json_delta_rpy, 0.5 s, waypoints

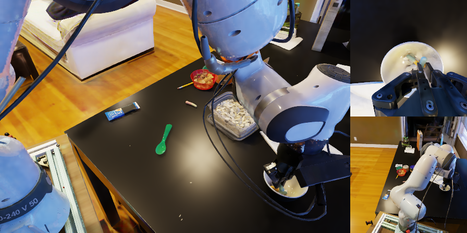R 569 -230 63, -1 1 -100, -95 30 2, 12. Camera 149 -391 623, 38 64 -67, 85 -52 -1

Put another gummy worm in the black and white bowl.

{"arm": {"position": {"x": 16.9, "y": -4.1, "z": -13.8}, "rotation": {"roll": -0.6, "pitch": -0.6, "yaw": 1.7}, "grip": 0.00}}
